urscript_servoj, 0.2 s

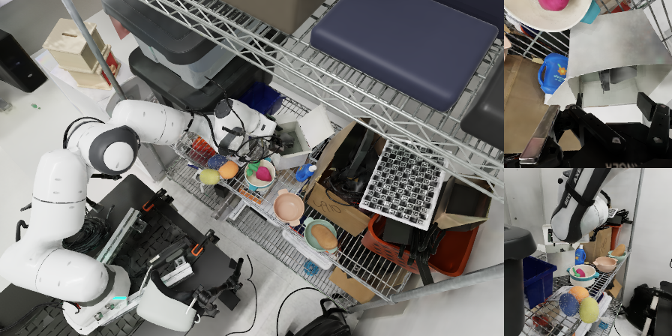R joints 28 54 -36 -95 16 172 35, 800 -88 163, 51 -33 -79, 60 79 6, 80. Camera 238 -465 1251, 32 31 -89, 67 -74 -2
servoj([0.4809, 0.9423, -0.6210, -1.6643, 0.2793, 3.0045, 0.6024])
rq_move(26)

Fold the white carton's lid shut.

servoj([0.4932, 0.8778, -0.6567, -1.6364, 0.3944, 2.8029, 0.8053])
rq_move(0)
